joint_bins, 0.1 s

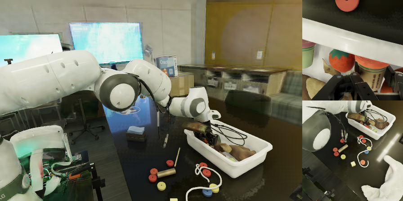R joints 7 77 6 -49 -19 132 5, 793 104 41, 13 -14 -98, -23 96 -17, 43. Camera 261 -432 555, 36 88 -30, 92 -40 -7

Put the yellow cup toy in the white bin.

128 127 128 126 128 129 128 8
